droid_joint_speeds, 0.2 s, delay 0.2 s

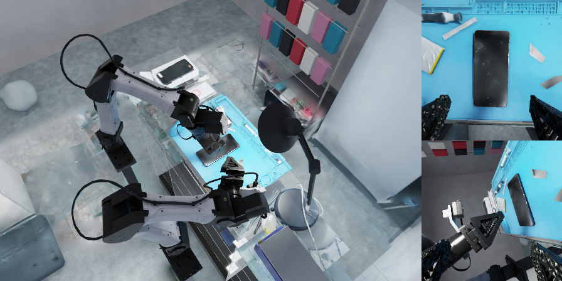R joints -22 63 34 -34 -68 36, 252 -162 159, 51 79 -33, -28 -21 -94, 93. L joints -48 100 78 -53 -17 -46, 290 -13 105, 37 2 -93, 1 -100 -2, 93. Camera -39 -493 1038, 30 44 -85, 83 -56 0

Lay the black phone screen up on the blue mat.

done
